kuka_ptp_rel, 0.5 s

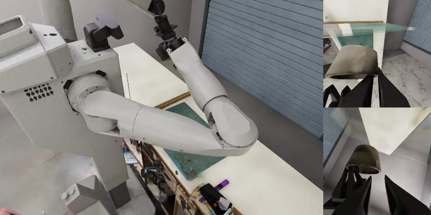R joints -89 -54 75 130 113 37 -20, 427 53 721, 21 83 -51, -93 2 -36, 32. L joints -8 173 16 -118 -81 -6 -33, 510 74 720, 33 -24 -91, 94 -1 34, 10. Camera -111 -728 1214, 41 60 -68, 82 -57 0

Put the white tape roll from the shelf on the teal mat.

R: PTP_REL {A1 -0.95, A2 3.21, A3 3.95, A4 -1.06, A5 0.02, A6 -1.41, A7 3.73}
R: GRIP(31.5)
L: GRIP(0.0)
